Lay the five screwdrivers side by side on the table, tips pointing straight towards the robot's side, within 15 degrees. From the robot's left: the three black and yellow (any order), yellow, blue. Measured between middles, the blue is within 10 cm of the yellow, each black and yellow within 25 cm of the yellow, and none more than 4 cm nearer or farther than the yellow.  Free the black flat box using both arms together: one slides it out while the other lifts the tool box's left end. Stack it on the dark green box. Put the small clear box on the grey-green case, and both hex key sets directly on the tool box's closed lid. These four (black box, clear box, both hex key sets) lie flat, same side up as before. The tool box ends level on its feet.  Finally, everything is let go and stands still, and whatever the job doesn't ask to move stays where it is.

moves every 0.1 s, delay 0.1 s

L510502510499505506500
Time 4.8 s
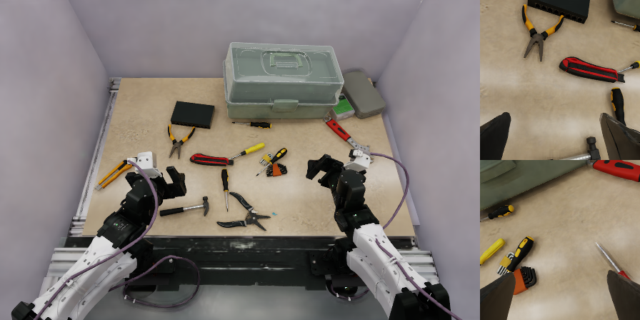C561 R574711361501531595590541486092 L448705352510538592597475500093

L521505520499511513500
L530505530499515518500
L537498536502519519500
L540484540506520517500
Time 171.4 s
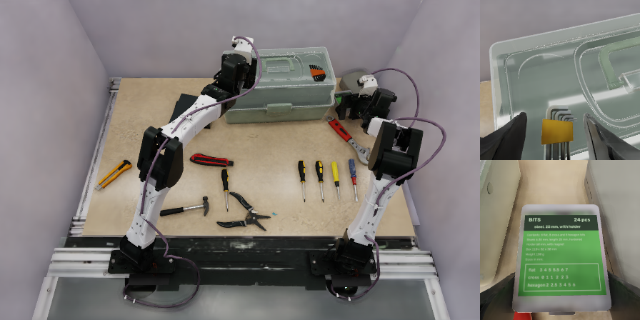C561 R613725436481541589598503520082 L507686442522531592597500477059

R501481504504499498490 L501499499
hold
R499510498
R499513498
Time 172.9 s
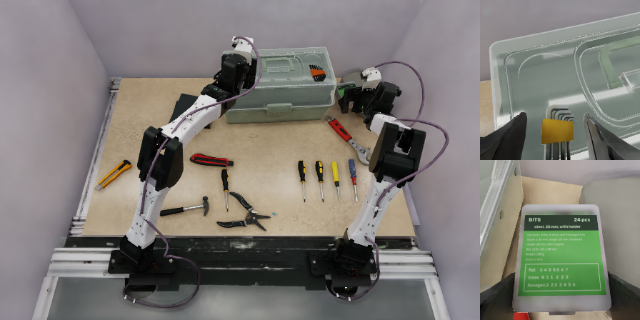C561 R613719438481538590598500521082 L507686442522531592597500477059

hold
R509499506500505501490 L497493486
R519496512500509501490 L495487473
R520495514500510501490 L493486471
R527490520501514500490 L492480464
R533485522502517500490 L493474463
R532484520503516500490 L492474468503499499500
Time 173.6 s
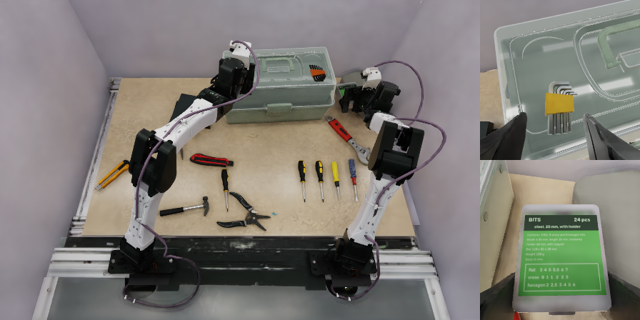C561 R617721441487540591599500515082 L505686432522535591597502476059

R533487519502516500490 L491466466503498497500
R535491518502515501490 L490462465503497496500
R533492517501514501490 L490468468502497496500
R534493517502514501490 L490476463499495496500
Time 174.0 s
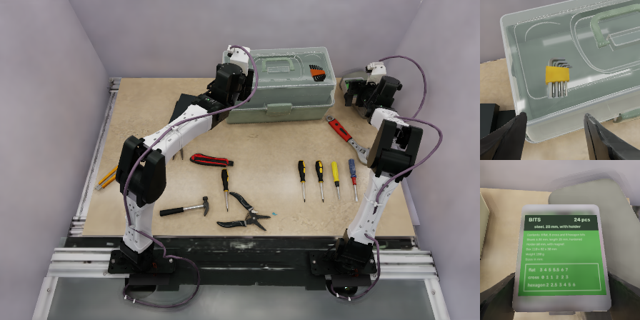C561 R623721447495539592600499505082 L503680422523536590597502475059

R533494515501514501490 L490485460495494495500
R531493516502513501490 L489495458492493496500
R526494513502511501490 L490507459492492497500
R521496509502509501490 L489517462493491498500
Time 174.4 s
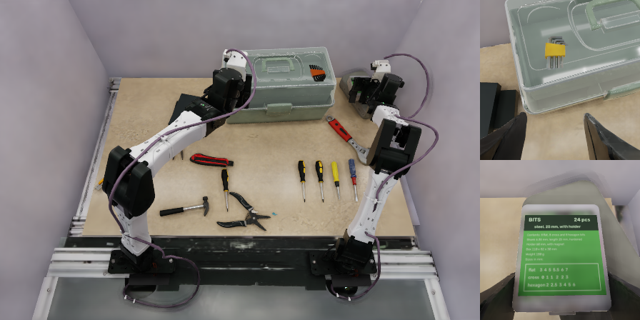C561 R629723450502540592600500498082 L501677410521541589597498478059

R518497506502508500490 L489526463493491499500
R515497505503507500490 L489529465494490499500
R514499504503506500490 L490526466495490498500
R513502504503506500490 L489523467497490497500
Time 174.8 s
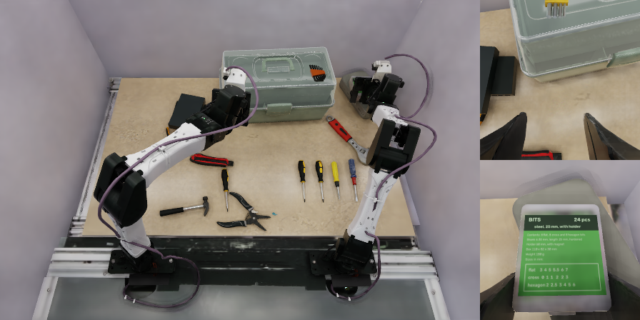C561 R630724451503540592600500496082 L499689398515551585598499483059

R513502503502506500490 L489520467497490497500
R512501502502506501490 L489520468498489497500
R512501501501506501490 L490520469498489497500
R512501501501506501490 L490523468497489498493
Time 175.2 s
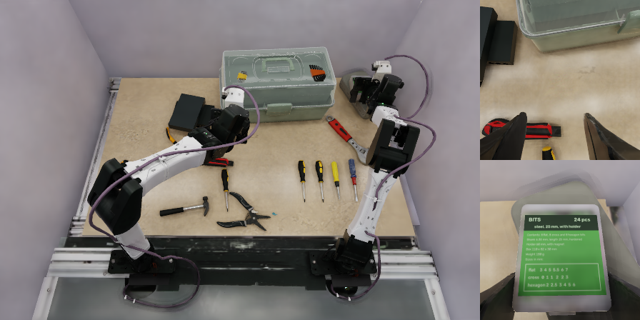C561 R630725452504539592600500496082 L497698387511556582599499488059

R512501501501506501490 L489525467496489498493
R512501501501506501490 L489526468496489499495
R511500501501505501514 L488526467497489499495
R509501500500504500511 L488526468497489499500
